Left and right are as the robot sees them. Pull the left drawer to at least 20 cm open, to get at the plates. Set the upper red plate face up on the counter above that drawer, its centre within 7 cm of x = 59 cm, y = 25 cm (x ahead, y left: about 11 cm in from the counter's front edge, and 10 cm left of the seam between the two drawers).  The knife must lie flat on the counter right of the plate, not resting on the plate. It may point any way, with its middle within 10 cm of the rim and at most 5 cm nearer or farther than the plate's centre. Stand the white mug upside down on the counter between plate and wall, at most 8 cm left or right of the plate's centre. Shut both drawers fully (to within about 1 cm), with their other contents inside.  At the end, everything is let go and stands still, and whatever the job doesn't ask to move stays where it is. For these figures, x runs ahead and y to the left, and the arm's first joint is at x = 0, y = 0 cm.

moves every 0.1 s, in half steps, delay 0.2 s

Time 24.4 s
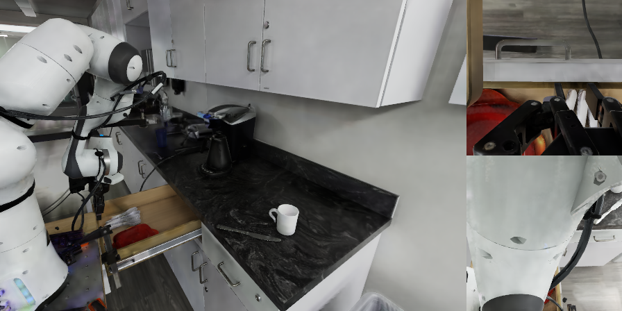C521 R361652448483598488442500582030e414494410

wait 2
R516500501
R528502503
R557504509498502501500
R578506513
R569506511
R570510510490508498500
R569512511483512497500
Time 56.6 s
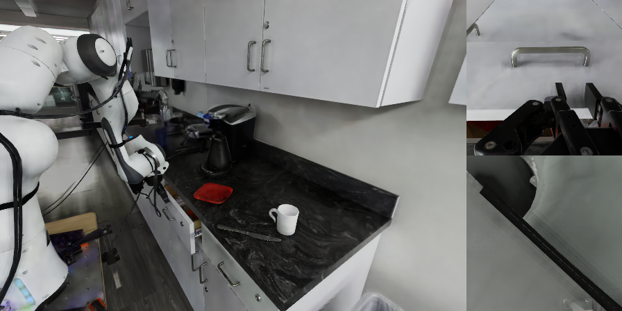C521 R424653485526595520443498582028e393499418

R543506518501498493500
R540506515499498494500
R540506515
R536506512
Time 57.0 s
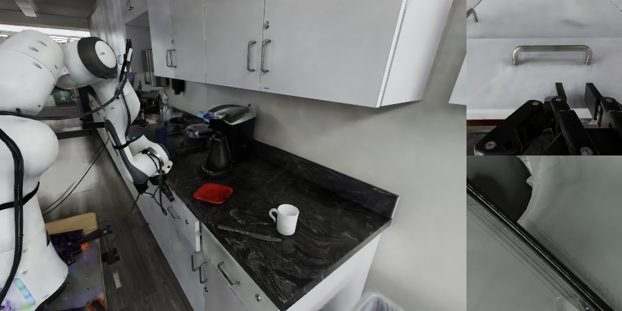C521 R428653488529593521443499582028e392501419

R537506514
R539506513
R540506515498496495500
R536506512498496495500
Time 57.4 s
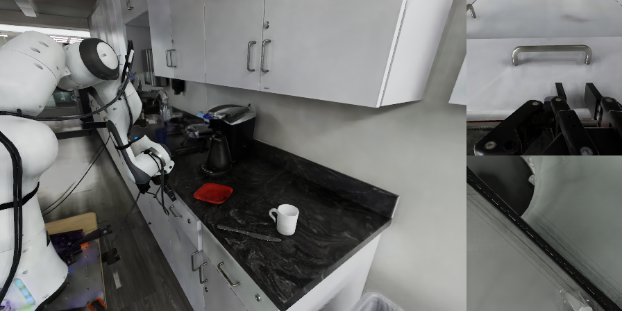C521 R430653489529593522444498583028e393502419

R533506509496496495500
R527506505496494495500
R526506504496494495500
R523504503495496494500
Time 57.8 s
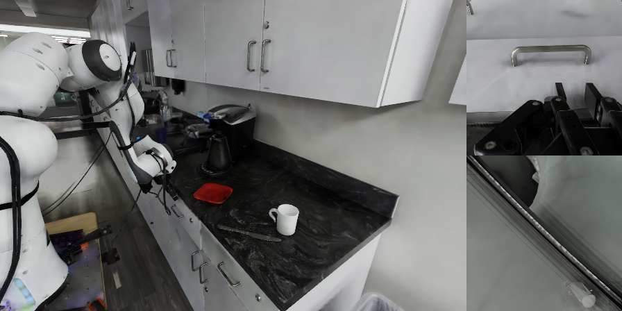C521 R432653491529593523444497583028e395503419

R523504503495496494500
R522504501496496495500
R518504501
R514502498
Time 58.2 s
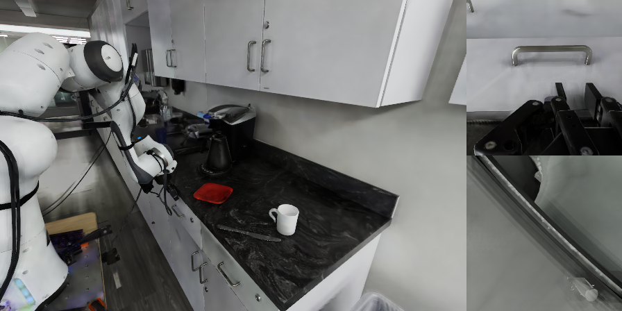C521 R433653491529593522443498582028e396503419

R509500500
R507496501
R505496502
R505496502
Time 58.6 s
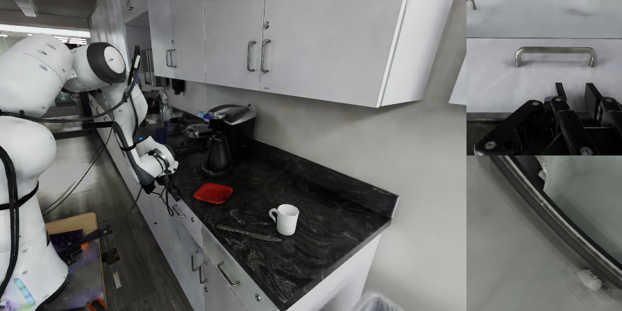C521 R434654491529593521442499582028e397504419

R496494491
R487492482
R469488461
R452482443
R449468435
R447454432
R468420433504506505500
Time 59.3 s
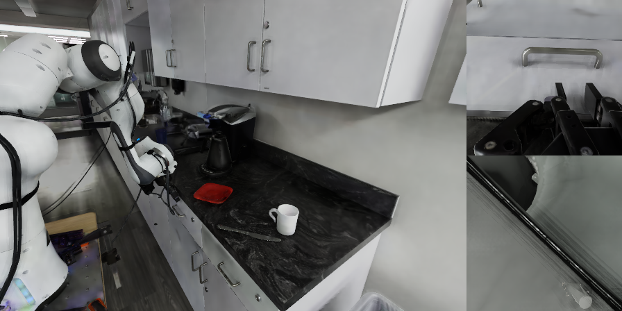C521 R434654489532593521441502581028e394503419

R486392431504506505500
R499364426505506506500
R505346419505506506500
R516346409503510507500
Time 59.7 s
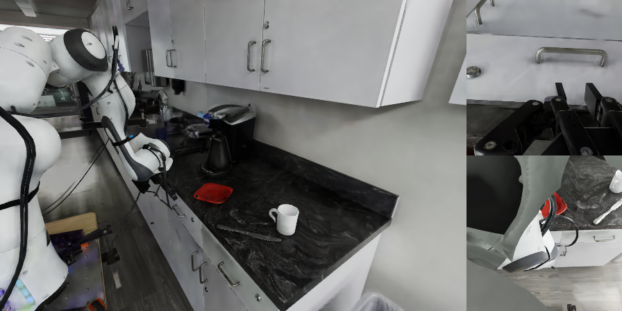C521 R434646482535591522441504580028e387496416

R525352401501512506500
R532384402499514503540e536382385
R534412405497518503540e528408402
R533436413497518503540
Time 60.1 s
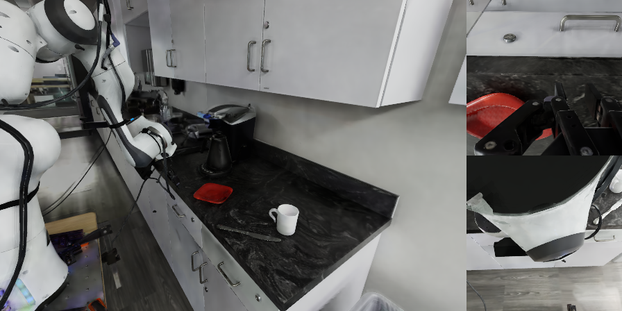C521 R443626475537590522444502583029e391481405

R509462432498514505540
R514476439499518503539
R525484440499522503531
R541488440498526501523
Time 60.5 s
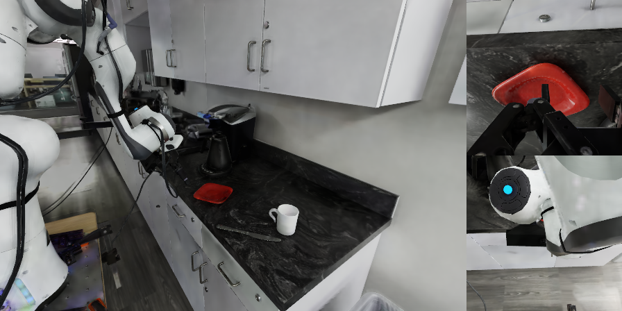C521 R453616466541589519450504587061e396472396

R527490448501522502514
R530492449501522502506
R536492449503524501500
R546494446502528499500
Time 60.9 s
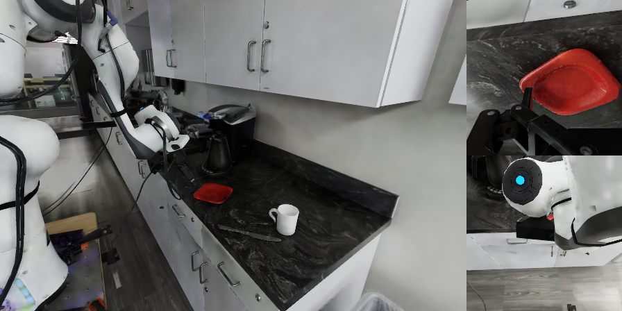C521 R463615460545588513459507591088e397471395

R530496455503526501500
R534498458504526500500
R539500460504528500500
R551500457505530498500
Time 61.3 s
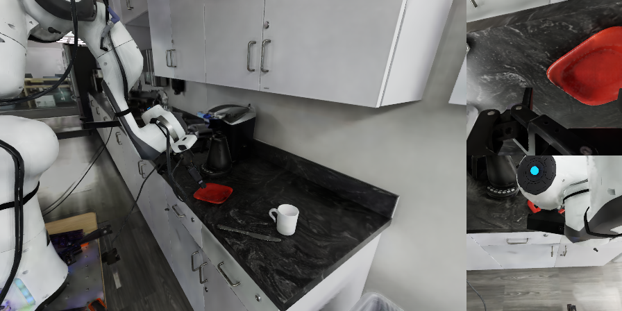C521 R473613454548587509466510594088e399471394

R538504467505526498500
R542504468505526498500
R546506466506528495500
R556506464506530493500
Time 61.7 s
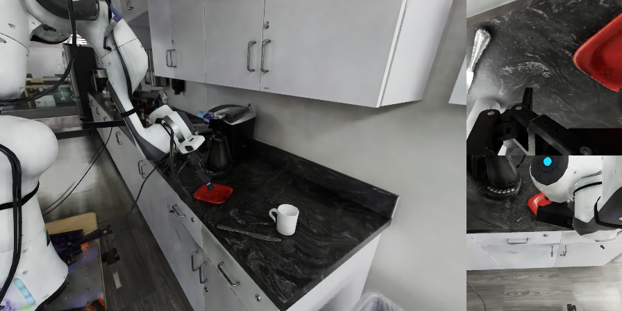C521 R484612447552585503478510597088e401472394

R541506470506524495500
R544508471506524495500
R548506471506526495500
R559506466507528492500
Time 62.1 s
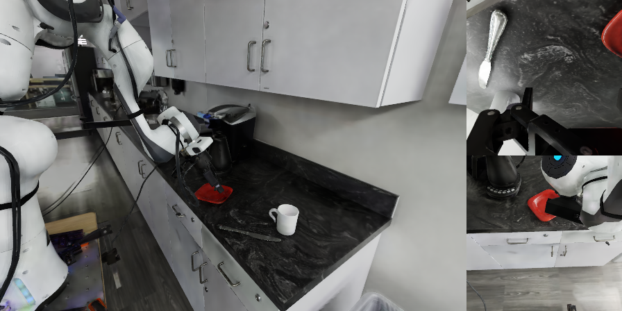C521 R494611442556583497488511599088e403474396

R543506474508524494500
R547506472507524492500
R551506472507526492500
R560506468508528490500
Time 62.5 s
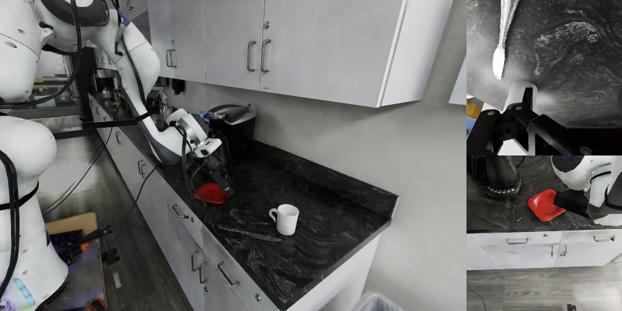C521 R504610437559580493497511599088e405476398

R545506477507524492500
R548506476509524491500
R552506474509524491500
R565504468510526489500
